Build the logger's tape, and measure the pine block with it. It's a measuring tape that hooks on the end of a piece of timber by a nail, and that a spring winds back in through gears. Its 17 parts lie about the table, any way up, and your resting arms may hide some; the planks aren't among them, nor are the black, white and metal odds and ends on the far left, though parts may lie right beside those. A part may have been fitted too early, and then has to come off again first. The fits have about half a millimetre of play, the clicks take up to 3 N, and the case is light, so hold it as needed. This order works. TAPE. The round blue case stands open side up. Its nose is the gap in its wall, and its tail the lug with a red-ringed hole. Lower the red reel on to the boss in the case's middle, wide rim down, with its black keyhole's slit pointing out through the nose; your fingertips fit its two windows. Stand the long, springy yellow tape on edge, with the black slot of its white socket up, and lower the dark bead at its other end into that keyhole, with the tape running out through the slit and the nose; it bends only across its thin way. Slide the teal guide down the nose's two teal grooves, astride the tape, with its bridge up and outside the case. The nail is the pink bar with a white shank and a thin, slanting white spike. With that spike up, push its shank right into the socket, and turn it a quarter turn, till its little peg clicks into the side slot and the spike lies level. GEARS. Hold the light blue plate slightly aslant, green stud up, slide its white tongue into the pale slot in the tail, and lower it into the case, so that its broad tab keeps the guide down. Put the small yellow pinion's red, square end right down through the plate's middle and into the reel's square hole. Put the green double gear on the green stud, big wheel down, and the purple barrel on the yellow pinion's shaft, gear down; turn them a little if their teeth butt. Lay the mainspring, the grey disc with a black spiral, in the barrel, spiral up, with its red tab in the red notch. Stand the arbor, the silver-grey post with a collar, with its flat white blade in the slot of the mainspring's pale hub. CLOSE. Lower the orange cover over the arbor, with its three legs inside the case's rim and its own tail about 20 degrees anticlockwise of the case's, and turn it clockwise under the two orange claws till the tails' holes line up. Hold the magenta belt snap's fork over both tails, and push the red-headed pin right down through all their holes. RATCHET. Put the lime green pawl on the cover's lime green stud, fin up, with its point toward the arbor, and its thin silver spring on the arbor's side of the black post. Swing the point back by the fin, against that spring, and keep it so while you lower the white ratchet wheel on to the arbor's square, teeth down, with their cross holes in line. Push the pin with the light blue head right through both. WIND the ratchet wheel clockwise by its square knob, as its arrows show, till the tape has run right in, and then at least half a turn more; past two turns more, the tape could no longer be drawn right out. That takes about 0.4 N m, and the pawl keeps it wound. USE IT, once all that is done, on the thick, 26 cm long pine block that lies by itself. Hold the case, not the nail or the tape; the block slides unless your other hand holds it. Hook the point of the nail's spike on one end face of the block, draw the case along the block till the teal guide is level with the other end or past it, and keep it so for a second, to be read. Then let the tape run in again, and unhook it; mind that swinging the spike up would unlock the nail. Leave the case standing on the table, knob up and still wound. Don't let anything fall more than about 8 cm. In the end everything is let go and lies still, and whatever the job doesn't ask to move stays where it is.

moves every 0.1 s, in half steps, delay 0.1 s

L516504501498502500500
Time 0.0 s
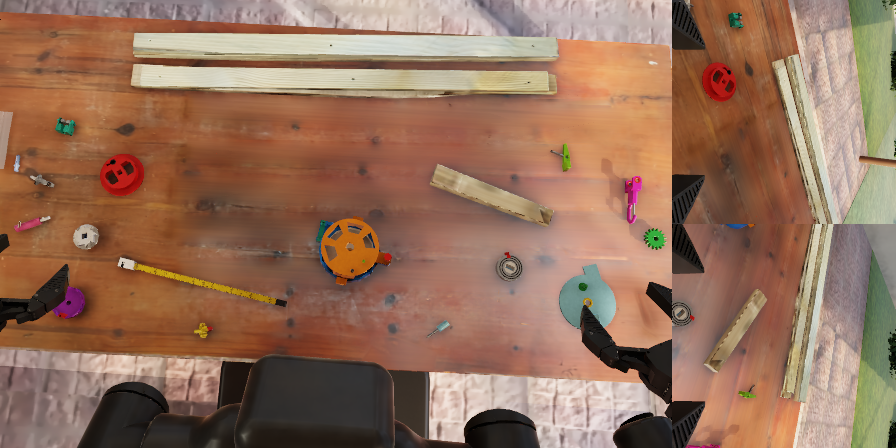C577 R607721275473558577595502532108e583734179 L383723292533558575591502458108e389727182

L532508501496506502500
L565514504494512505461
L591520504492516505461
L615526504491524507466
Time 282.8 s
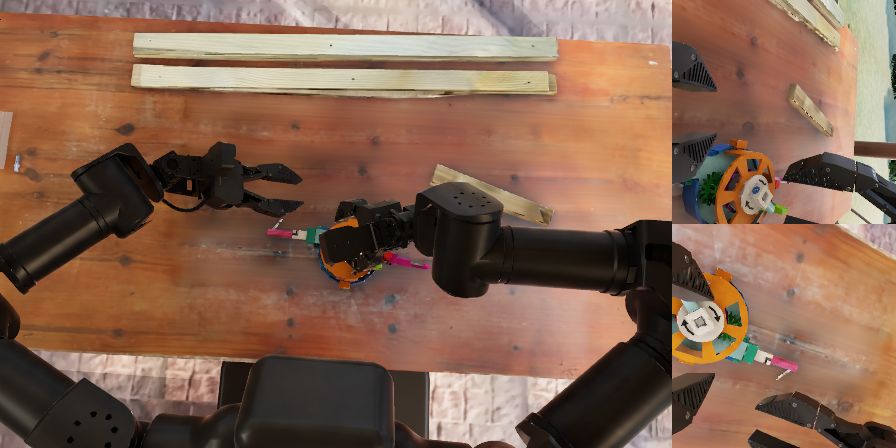C577 R503749300466594507466480592068e602670265 L482759324584554507507501400041e374697261

R519508486547394464500
R517512490541402466500
R512512495533416469500e489484509
R510512501532422471500e483492516
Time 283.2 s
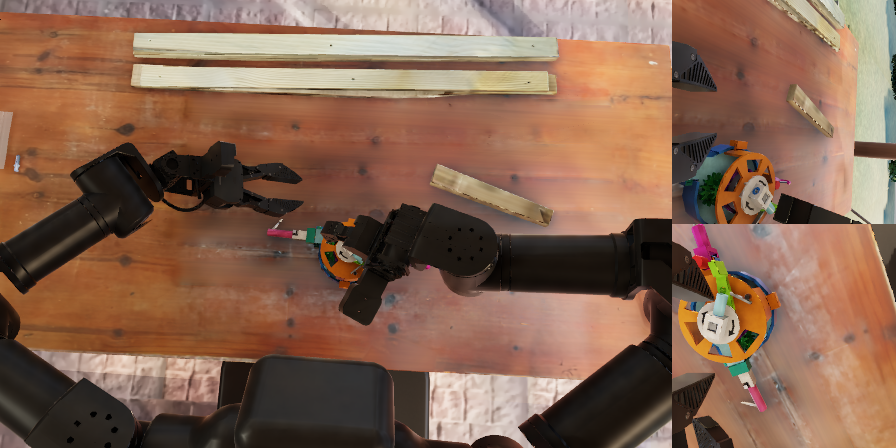C577 R505750298479596517410474535068e602664265 L482759324584555507508501400041e374697261

R504514496528424473500
R506512499528428471500
R504508502524440476500
R504506502519452482500e481496514
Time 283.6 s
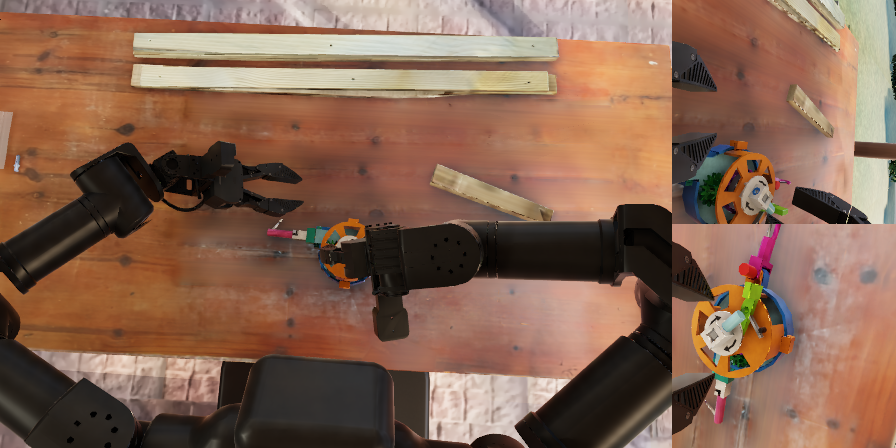C577 R506753296485595528403491478068e598661268 L482759324584555507508501400041e374697261

R502516502511472489500e491514509
R498524502504490496500
R498518500
R500506500
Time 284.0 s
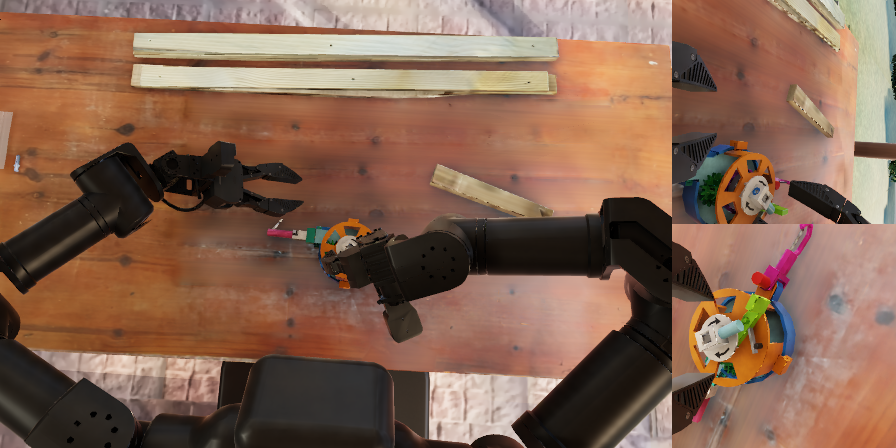C577 R506756296486594532408500460068e595662270 L482759324584555507508501400041e374697261

hold
hold
R496520504
R495538508
R497542508
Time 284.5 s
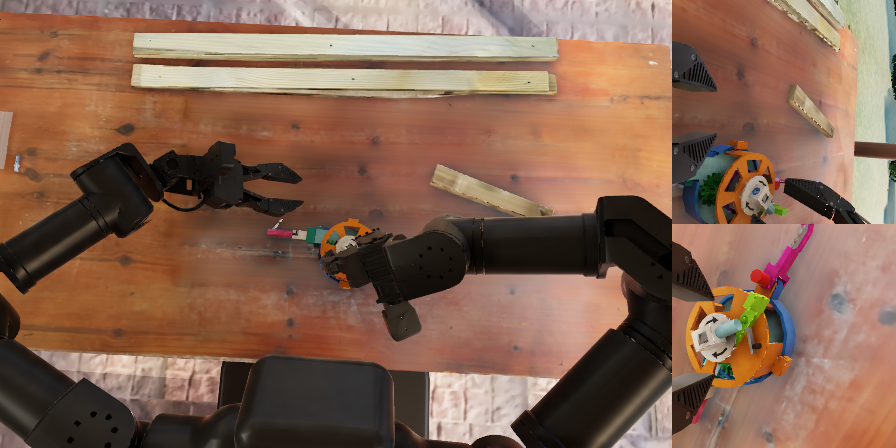C577 R505758297486594532408500460068e594663271 L482759324584555507508501400041e374697261

R497538510
R497524508
R498514502
R498506502500500500460
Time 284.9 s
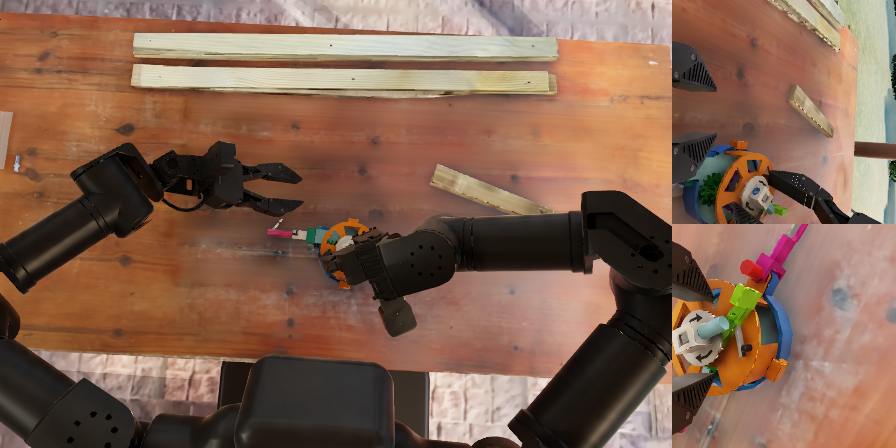C577 R505764299486594532408500460068e592666273 L482759324584555507508501400041e374697261

R500502502500500500460
R500500502502500500460
R500500502500500500460
R500502502500500500460
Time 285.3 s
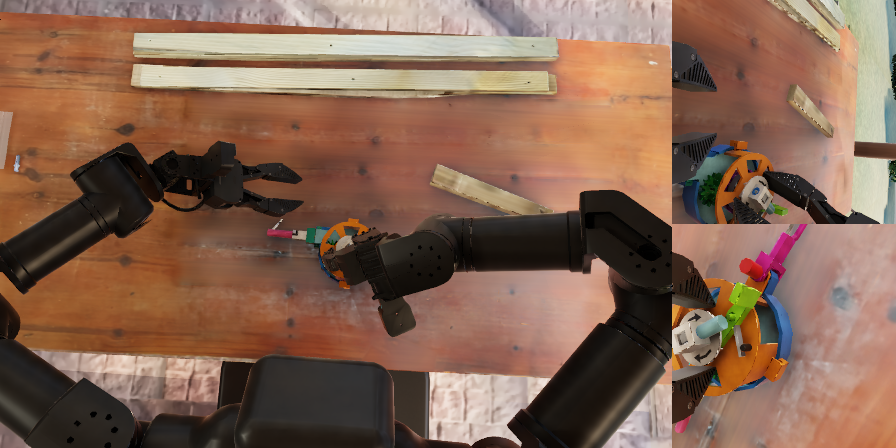C577 R505765299486594532408500460055e592667273 L482759324584555507508501400041e374697261

R500500502500500500460e504508498
hold
hold
hold
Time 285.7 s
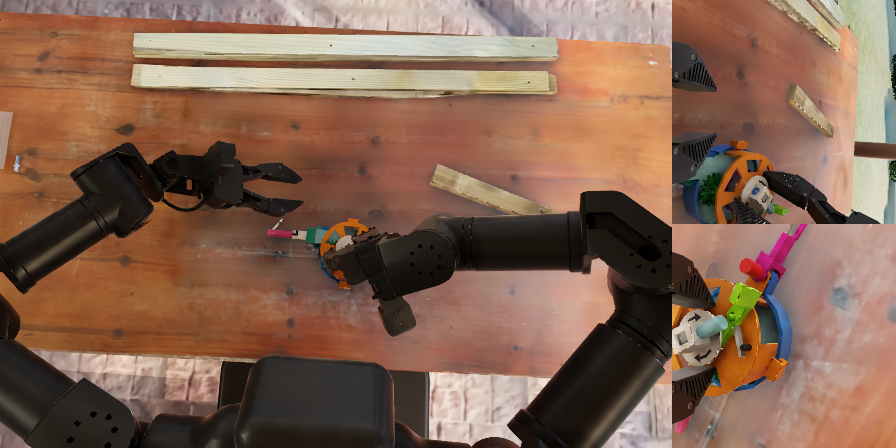C577 R505765299486594532409500460055e592667273 L482759324584555507508501400041e374697261

hold
R500486500 L518500504500498500460
R500472500 L537500507500498498460
R510462503502504500490 L569498512500498496470
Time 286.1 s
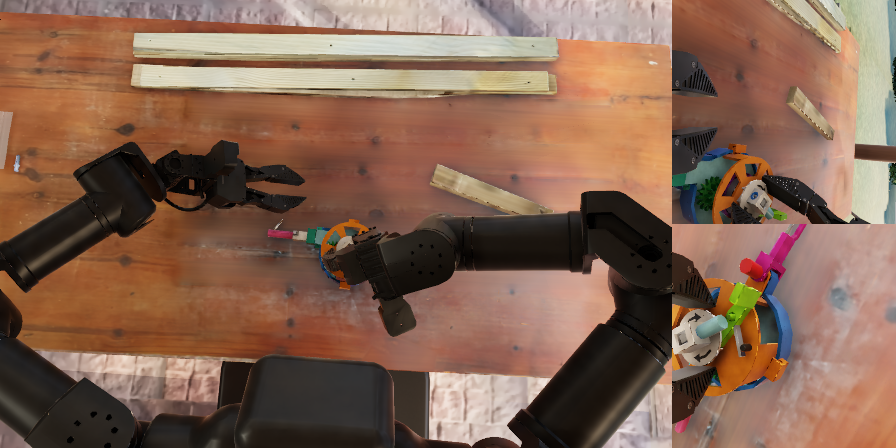C577 R505764298487594531408500460055e593667273 L484759325584554508509501400020e376698263

R519458506504510502490 L592500520500496498490
R546472502502522500490 L610496520502496496500
R566486500500530498490 L613496524502494496500
R578494497500532496490 L615500524500494496500
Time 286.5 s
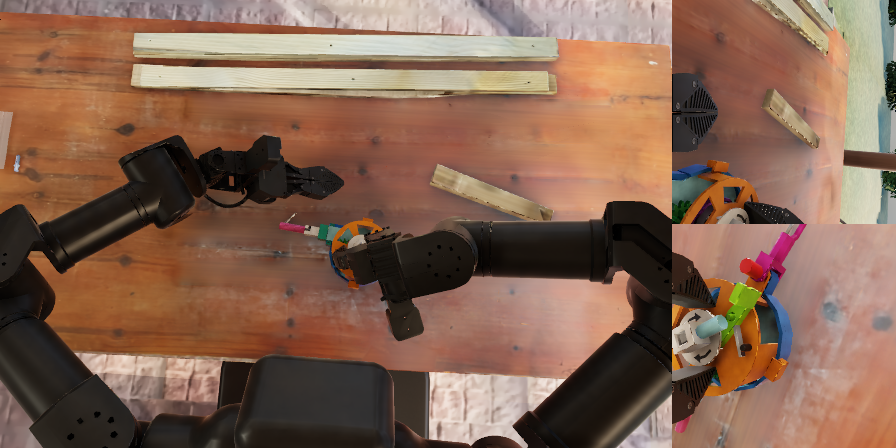C577 R512759298491594532405501470055e599666268 L504759329585552510512501401000e386702272

R580496495500534496490e557528445 L615498524502494496500
R580496495500534498490e555532441 L615504524
R576498493498534500490 L612512522500496498500
R576496495500534498490 L602520521
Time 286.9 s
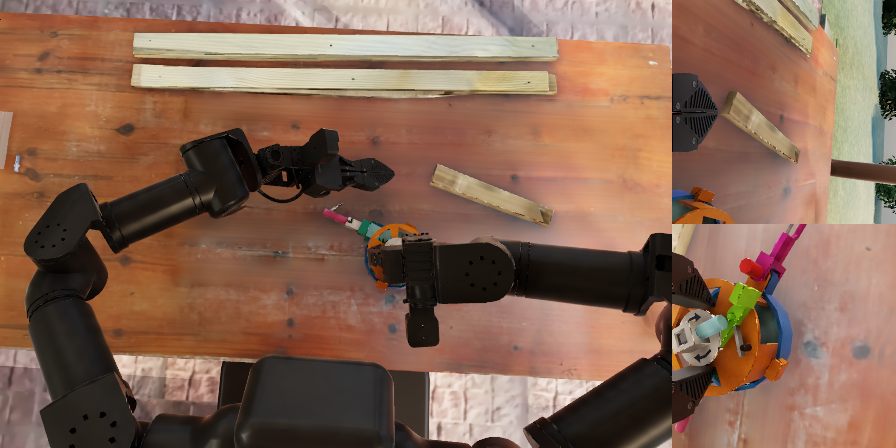C577 R529759297502595532400504494055e609670257 L529759334585550514515501401000e403707281

R580498493500534496490 L594528518
R580496493498532496490 L586532519
R578496497500532498490 L582534517
R560494499502526498490e524520450 L559530513
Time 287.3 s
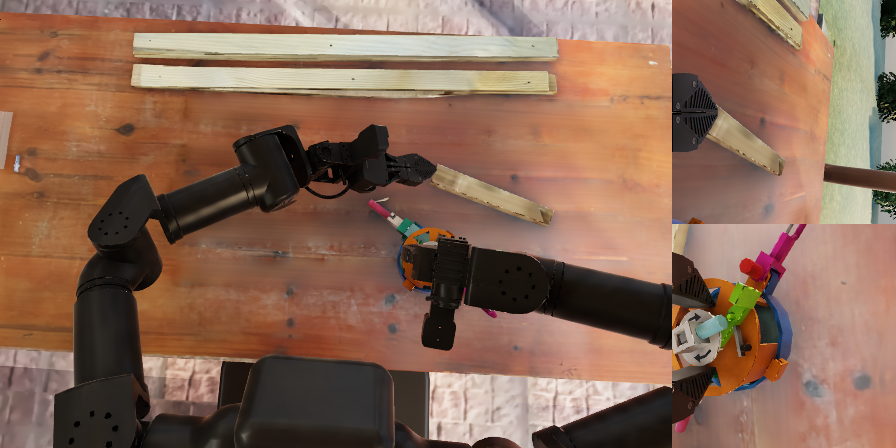C577 R546759295512595528402507518055e617672246 L549764337586550515516501401000e422710286

R544496498500520498490e517518462 L539524507
R518496500500510500490 L514514505
R506494503 L504508500
R500494504 L498504500
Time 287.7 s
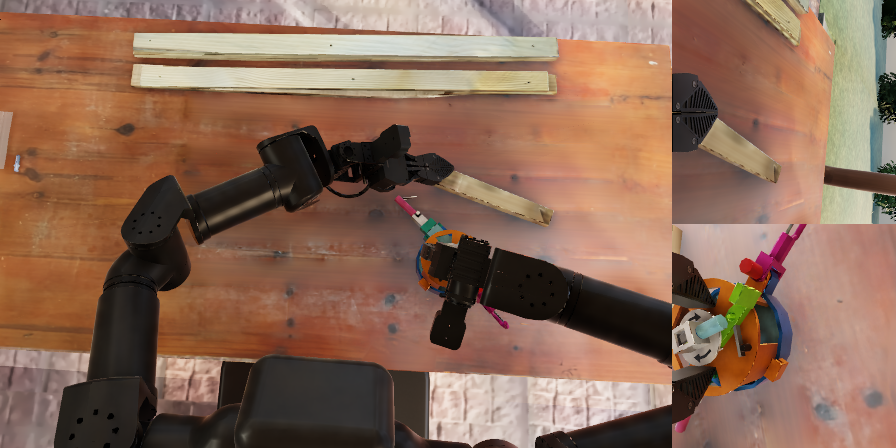C577 R553759294516595526405508529055e620675239 L556767339585550515517501401000e431712286

R500494504 L500504498
R500494504 L500504498
R500494504 L500504498
R500496504
hold
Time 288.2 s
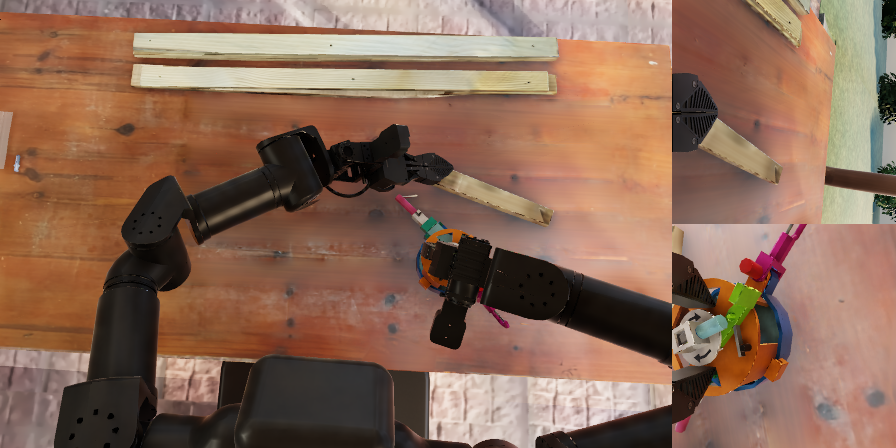C577 R554759295516595527405508529055e620675239 L556767339585550515517501401000e432712286

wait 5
R501506512500502500490 L506512501
R502512522500504500490 L514524503
R505516532500504500490 L514532503
R507516536500504500490 L511532507
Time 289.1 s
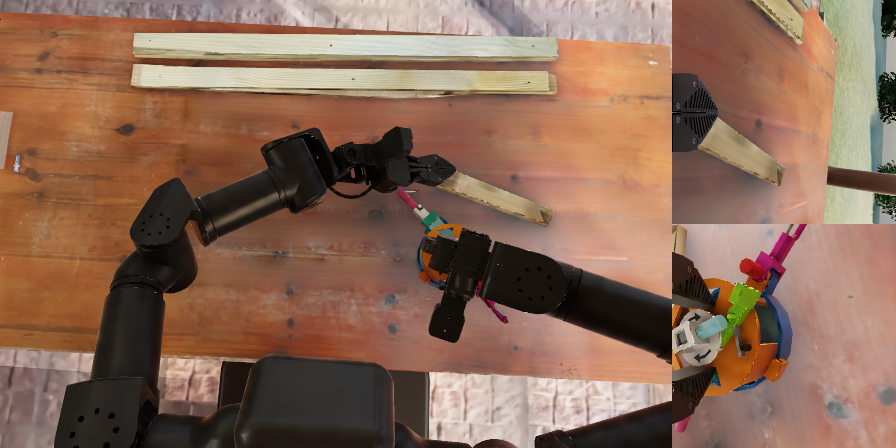C577 R554760298517595527405508531055e619675241 L558770339585550515516501401000e435713285

R511512533 L505526506
R510506525 L500520502
R512502525 L496512500
R512500527 L494514499
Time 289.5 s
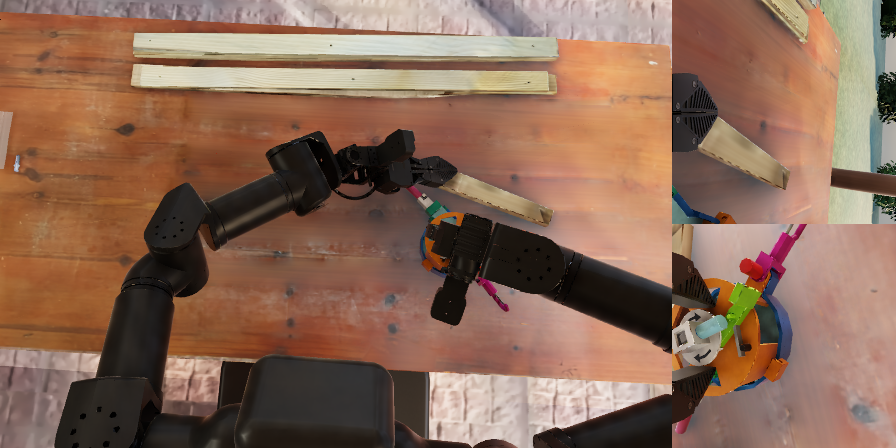C577 R556762304517595526406508533055e618674244 L560774340586549515516501401000e438715284

R510500525 L494512499
R508500521 L494512499
R503500514 L494512499
R501500506 L494512499
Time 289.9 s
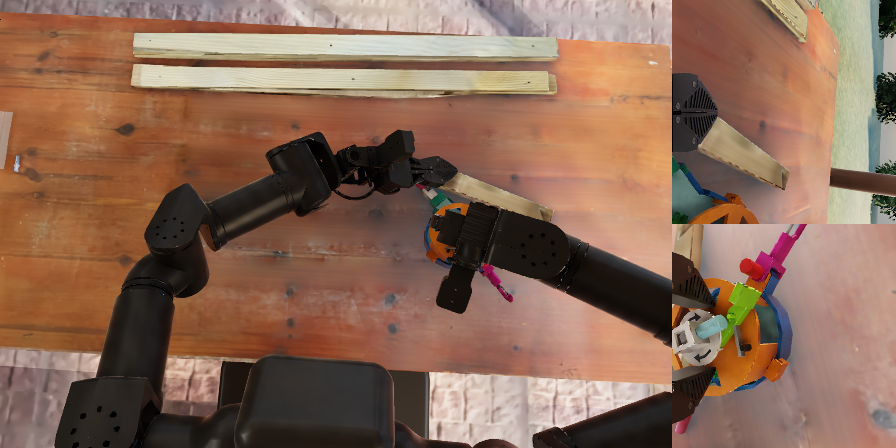C577 R559762308517595526406508533055e618674244 L560774340586549515516501401000e438715284

L494512499
L494512499
L494512499
L494512499
L494512499
L494512499
L494512499
L494512499
L494512499
L494514499
L494514499
L494516499
L494516499
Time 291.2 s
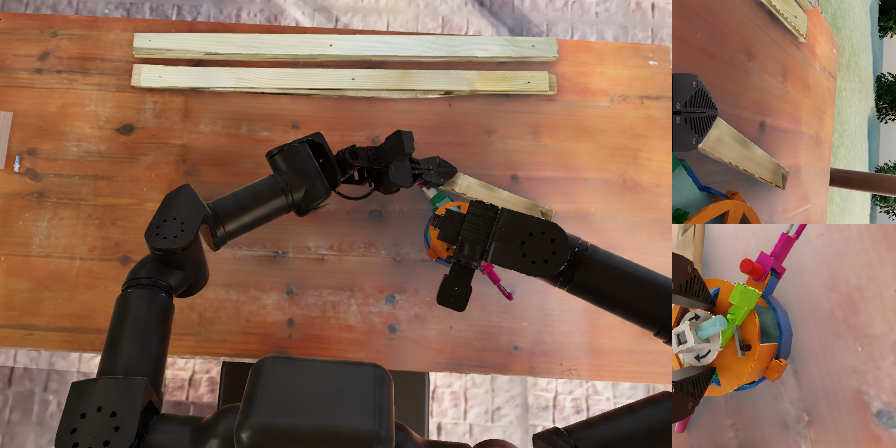C577 R559762309517595527406508532055e617674245 L560774340586549515516501401000e438715284

L494516499
L494516499
L494516499
L494518499
L494518499
L494518499
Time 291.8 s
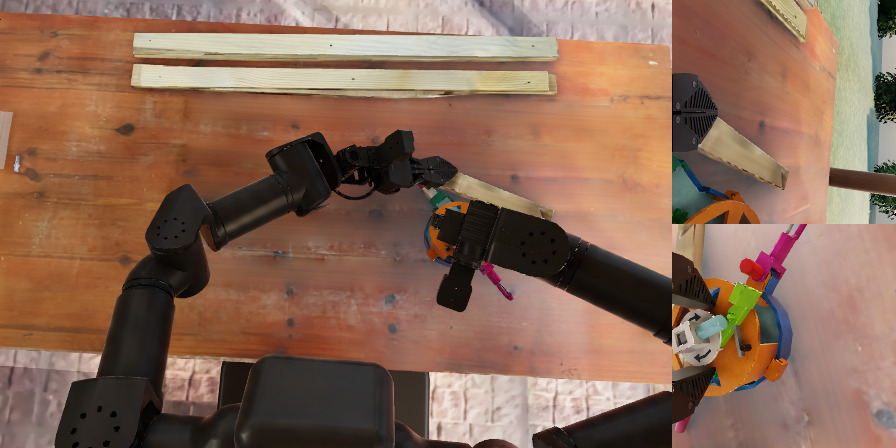C577 R559762309517595527406508532055e617674245 L560774340586548515516501401000e439715284

L492518499
L492518499
L492520499
L492520499
L492520499
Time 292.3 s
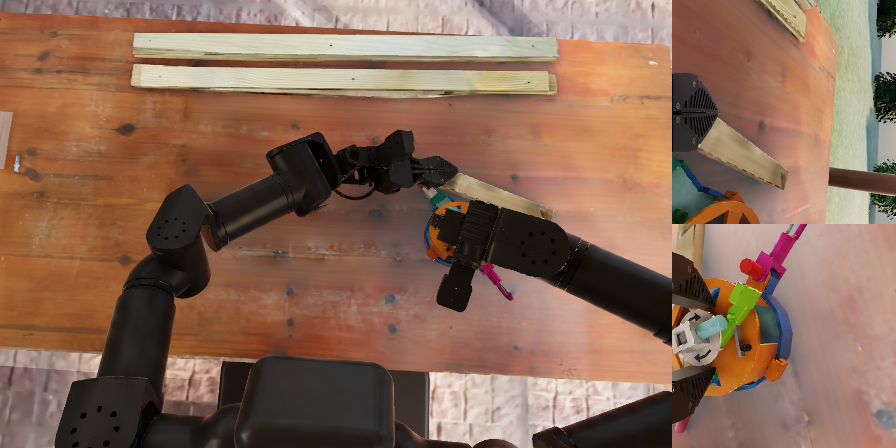C577 R559762309517595527406508532055e617674245 L560774340586548515516501401000e439716284

L492520497
R510500497500504500490 L492520497
R520500494500510500490 L492520499
R527500492500520500490 L492520499
R527500490500526500490 L492522499
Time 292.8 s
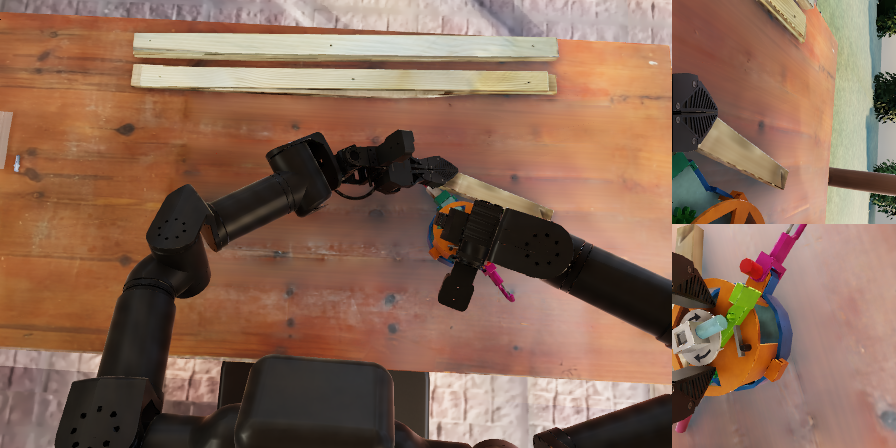C577 R561762309518595526407507537055e618674243 L560774340587548515516501401000e439716284

R529502487500520500490 L492522497
R529502485500514500490 L492522497
R540502480500512498490 L490522497
R550504474498508498490 L490522497
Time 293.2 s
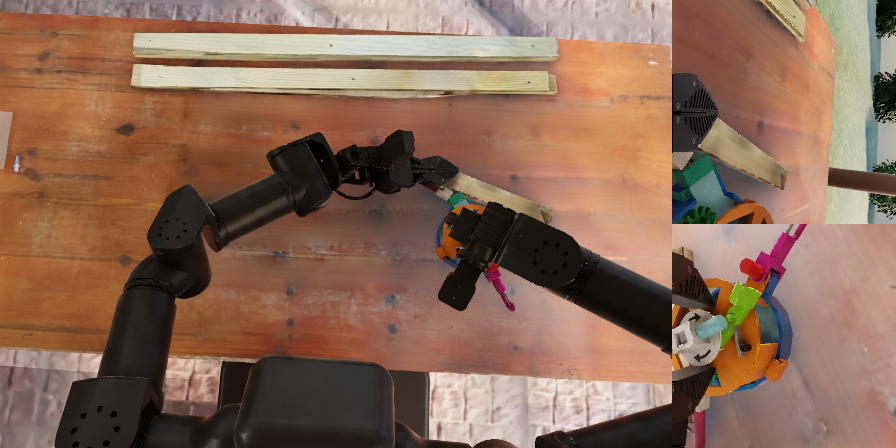C577 R566761307520595525413506548055e620675238 L560774340587548515516501401000e439716284

R559504467498502498490 L490524499
R563504466498498500490 L488524501
R563504466498494500490 L486524503
R565504468500492498490 L484524505499498506500
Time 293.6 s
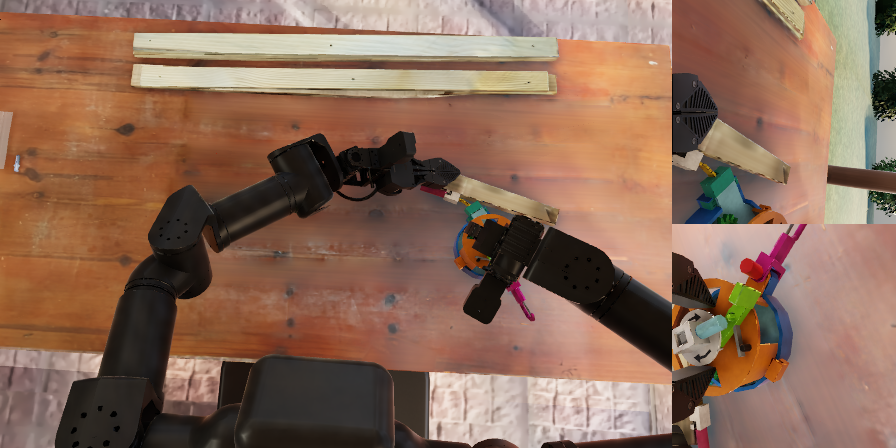C577 R577761301519595525411506546055e624676225 L561774339587547514515501401000e440716283

R566504472500492498490 L484526505499498506500
R566504474500492498490 L484526505499496506500
R568502478500490498490 L484526505499496506500
R570502478500490498490 L484526505499498506500
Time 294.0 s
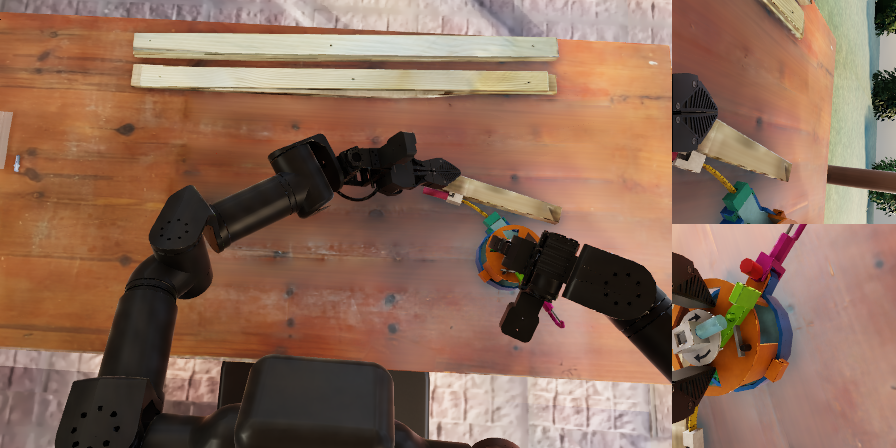C577 R587761297516595527408505538055e625678214 L561774339587547514515501401000e440716283

R570500478500490498490 L482526506499498506500
R572502478500492498490 L482526506499496506500
R571502480500494498490e499486464 L482526506499496506500
R572500478500496496490e497484468 L482526506499498506500
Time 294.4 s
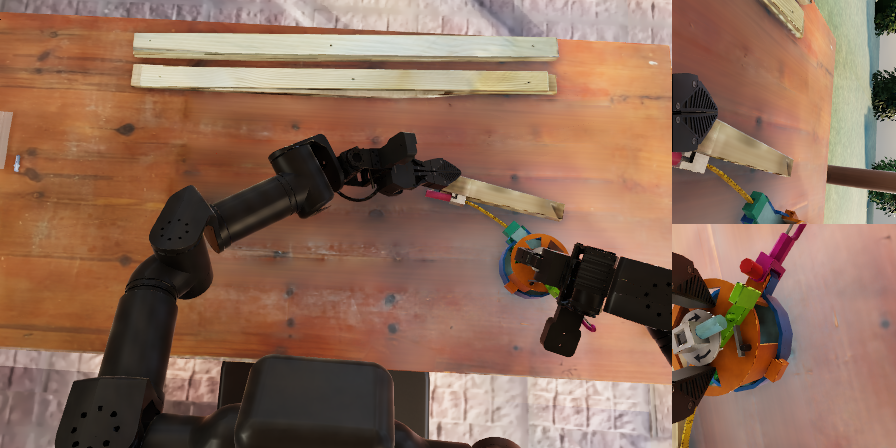C577 R598761293513595529404504529055e625678205 L562774339587547514515501401000e440716283

R574504471497498494490 L481528508499498506500
R574504473498498496490 L481528508499496506500
R572502476 L483528508499496506500
R576502477500498496490 L482528506499496506500
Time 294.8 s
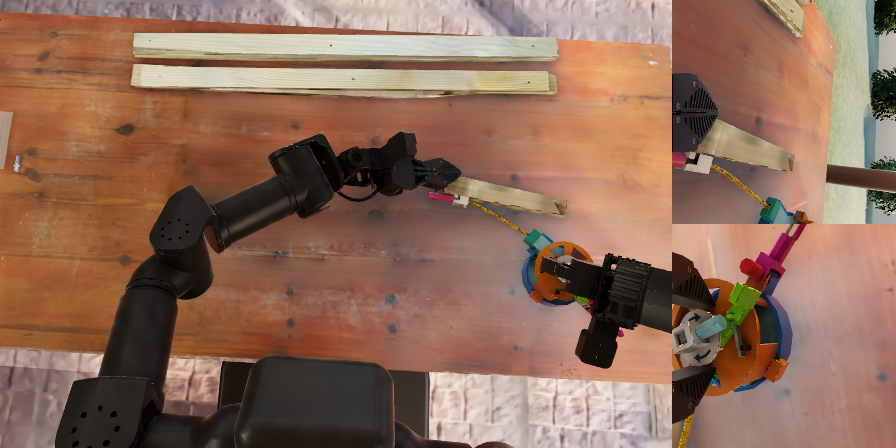C577 R609761289511595529403504524055e625677200 L562774339587547514515501401000e440716283

R565502480 L480528506499498506500
R555500483500500496490 L480528506499498506500
R535500489 L481530508499496506500
R525500492 L483530508499496506500
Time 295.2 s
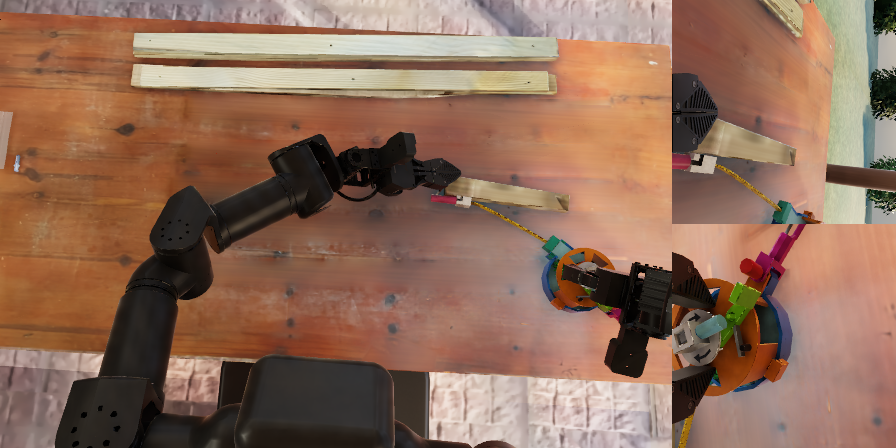C577 R618761286510595530402504521055e624677197 L561774339587547514515501401000e440716283

R516502495 L482530506499496508500
R514502495 L480530506499496508500
R512502495 L480530506499498508500
R512502495 L480530506499498508500
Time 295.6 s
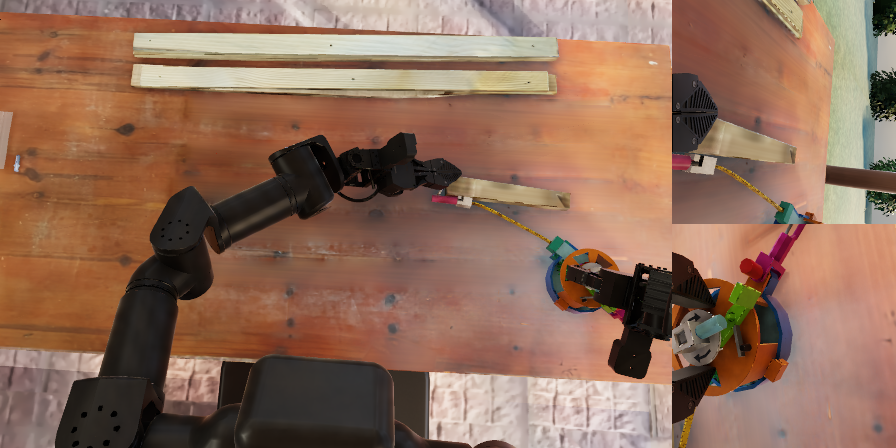C577 R619761286511595530402504522055e624677197 L562774339587547514515501401000e440716283

R510502497 L480530506499498506500
R510502497 L480530506499498506500
R508502497 L480530506499496508500
R504502498 L480530506499496508500
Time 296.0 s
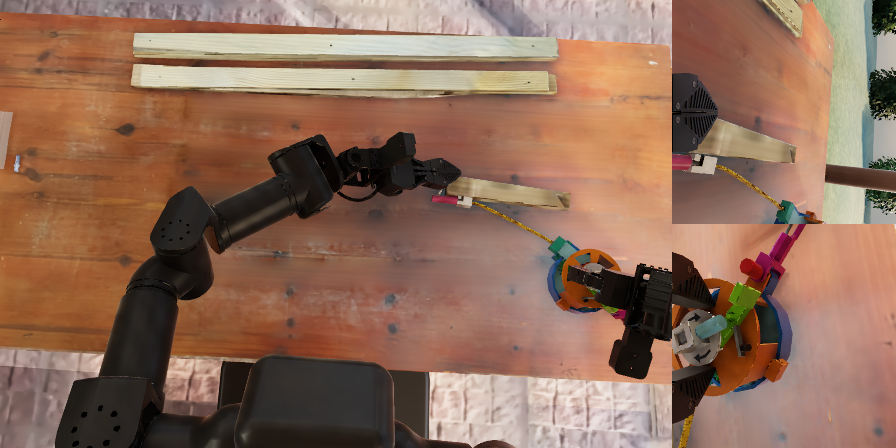C577 R620761285512595530403505522055e624677196 L562774339588546514515501401000e440716283

L480530506499498508500
L480532506499498508500
L480532506499498508500
L480530506499498508500
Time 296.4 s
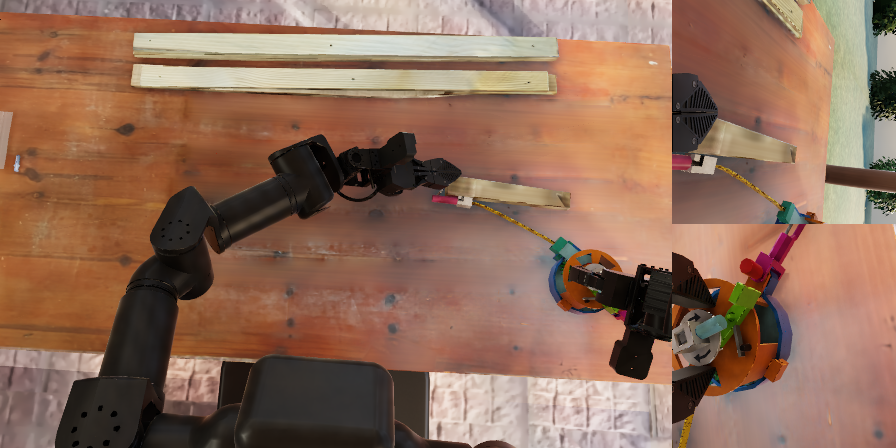C577 R621761285512595530403505522055e624677196 L562774339587547514515501401000e440716283

L480530506499496508500
L480530506499496508500
L480530506499498508500
L480530506499498506500
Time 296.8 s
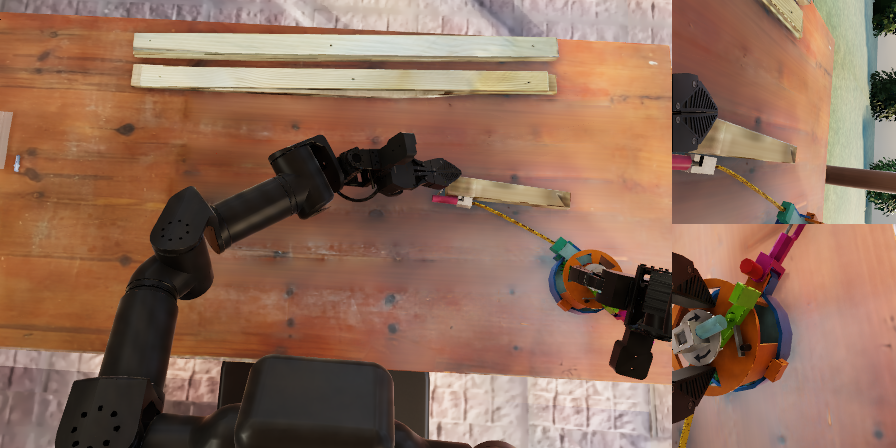C577 R621762285512595530403506522055e624677196 L562774339587547514515501401000e440716283

L480530506499498506500
L480532506499496508500
L480532506499496508500
L480532506499498508500
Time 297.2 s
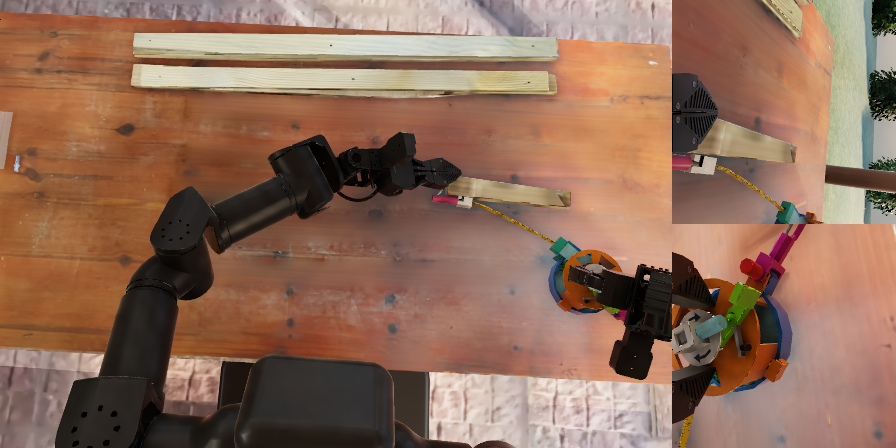C577 R621762285512595530403506522055e624677196 L562774339587546514515501401000e440716283

L480532506499498508500
L480532506499498508500
L480530506499498508500
R485500507500498500490 L480530506499496508500
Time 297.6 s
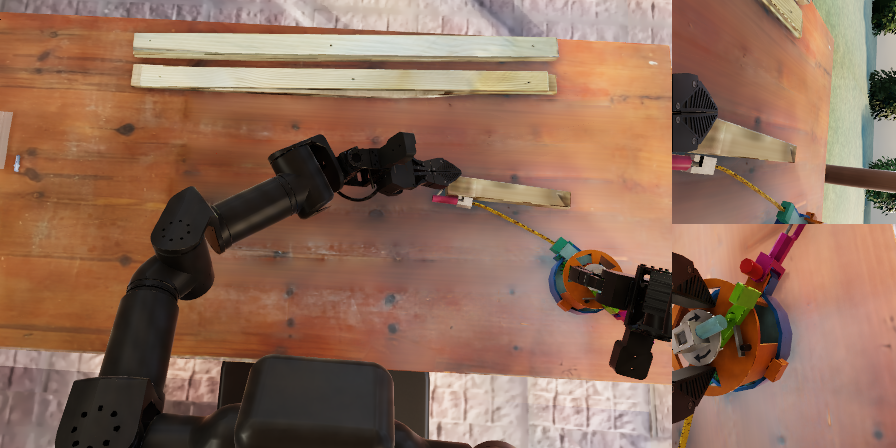C577 R621762285512595530403506522055e624677197 L562774339588546514515501401000e440716283

R469500517500494500490 L480530506499496508500
R452500524500490500490 L480530504499498508500
R440498529500490502490 L480530504499498508500
R436498530500490504490 L480530506499498508500
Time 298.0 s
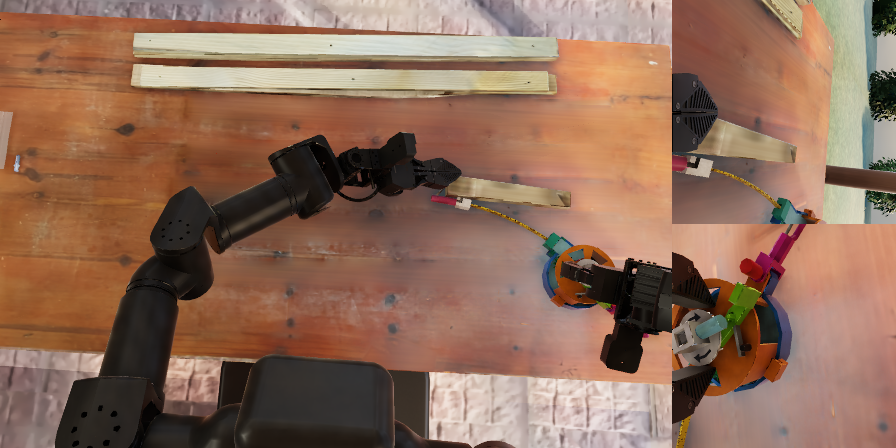C577 R616762288513595530402508519055e624677200 L562774339587546514515501401000e440716283

R436498530500488504490 L480530506499498508500
R439500531500488502490 L480532506499498508500
R439500533500488502490 L480532506499498508500
R439498533498486502490 L480530504499498508500
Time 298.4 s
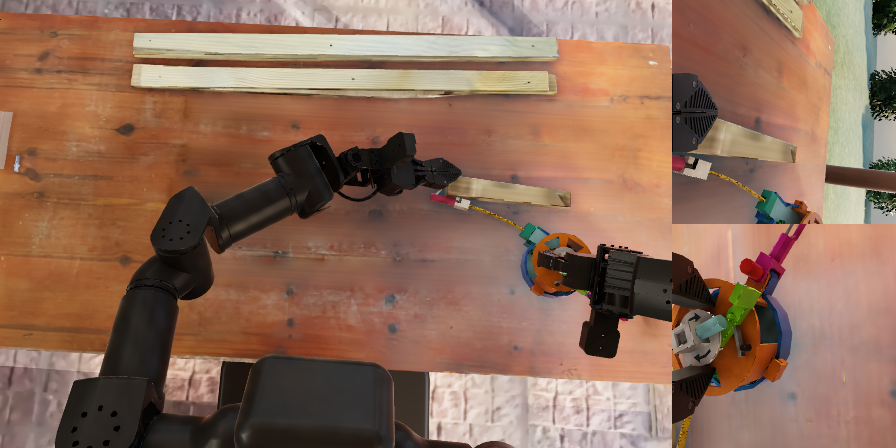C577 R606762294511595531401507513055e625676207 L562774339587546514515501401000e440716283

R439498533498486502490 L480530504499496508500
R443498535500486502490 L480530506499496508500
R443498535500486502490 L480530504499498508500
R446498531500488502490 L480530504499498508500
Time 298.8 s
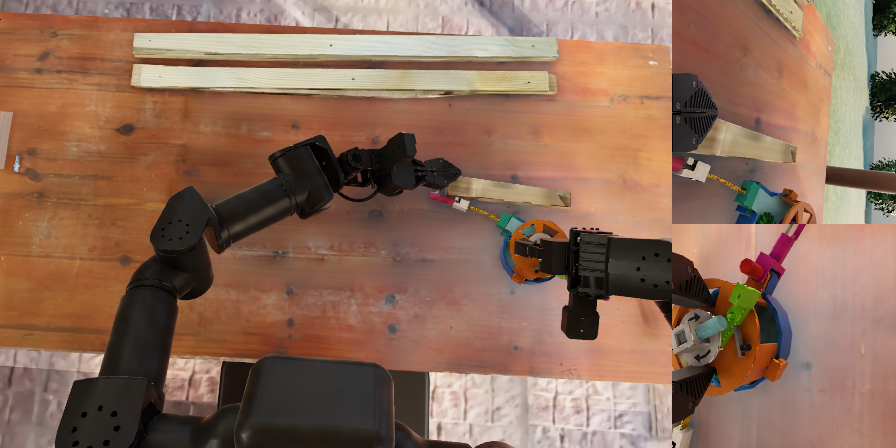C577 R595762301508595531400508503055e625676217 L562774339587547514516501401000e440716283

R450498526500490502490 L480532506499498508500
R456500522498492502490 L480532504499498508500
R456500520498492502490 L480530506499498508500
R461498513500494502490 L480530506499498508500
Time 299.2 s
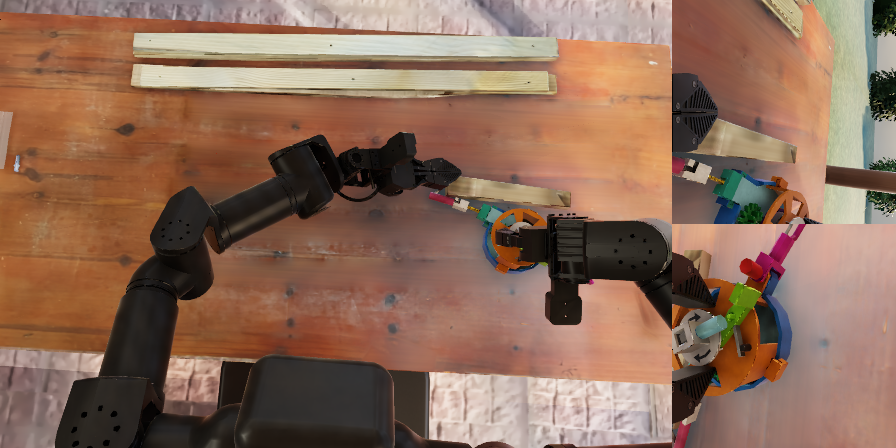C577 R587762306507595531400508497055e624675225 L562774339587547514515501401000e440716283

R463498509500494502490 L480532506499498508500
R466498505 L480532506499498508500
R466498503 L480530504499498508500
R478498502 L480530504499496508500
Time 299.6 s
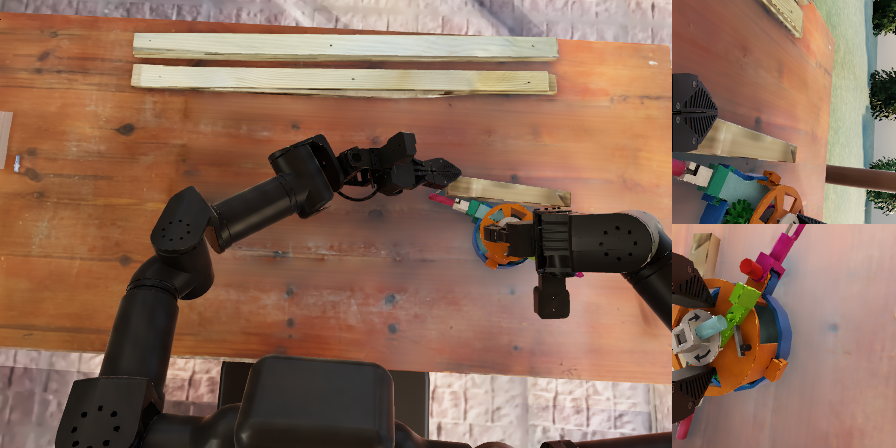C577 R582762308506595531401509494055e623675229 L562774339587547514515501401000e440716283

R486498499e498510504 L480530504499496508500
R490498499e500510500 L480530504499498506500
R490498499 L480532504497498506500
R492498501 L480532506499498508500
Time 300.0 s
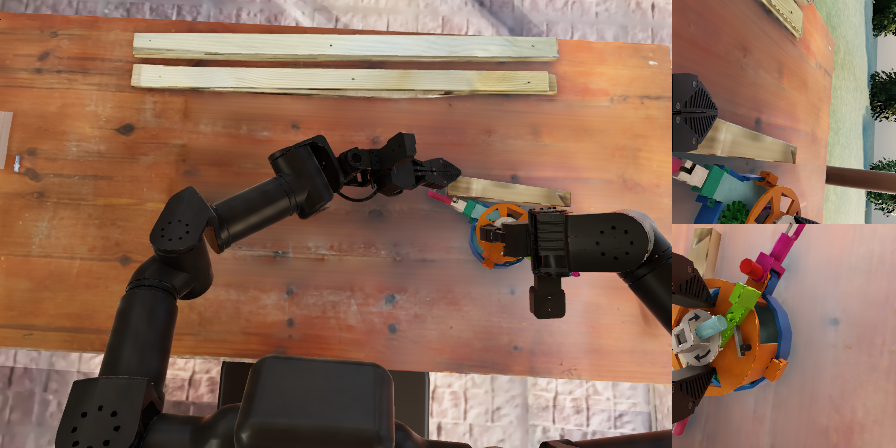C577 R581762308506595531401509494055e623677230 L561774339587546514515501401000e440716283

R492496503 L482532506499498508500
R492498501 L482532504499498508500
R494498501 L482530504499496508500
R496498500 L482530504499496508500
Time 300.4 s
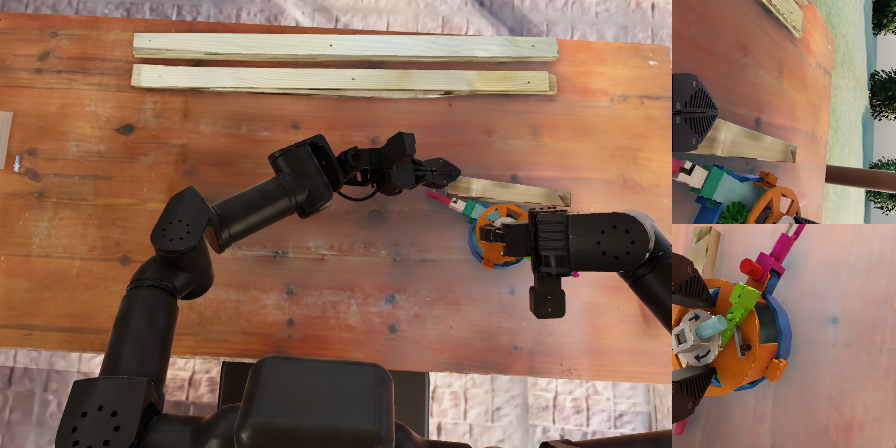C577 R580762308505595531400508494055e623677230 L562774339587546514516501401000e440716283

L482530504499498508500
L480530504497498508500
L480530504499498508500
L482530504499498506500
L482516504499498506500
L482504504499498508500
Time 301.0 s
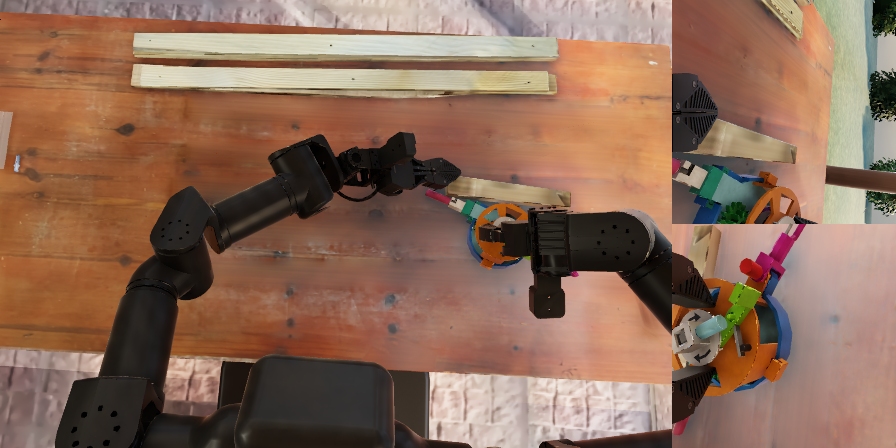C577 R580762308505595531400507494055e623677230 L561774339587547514516501401000e439716283

L494496497497492508500
L509488491498484504500
L526492478498478502500
L541498468498476500500
